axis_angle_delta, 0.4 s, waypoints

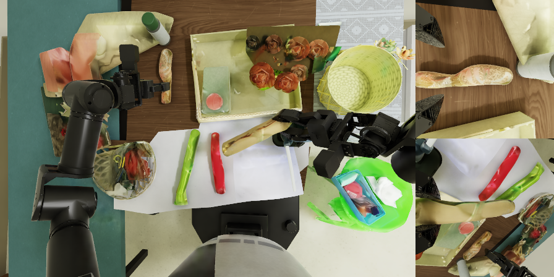R 358 -102 212, 16 71 -69, 71 40 58, 37. L 519 321 89, 33 -2 -94, -6 -100 0, 76. Camera 303 -6 934, 2 15 -99, 0 -99 -15

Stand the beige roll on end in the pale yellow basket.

right position: 8.3 -11.9 5.6; rotation: -0.29 -0.86 0.41 27.2; gripper: 2.9
left gripper: 7.6
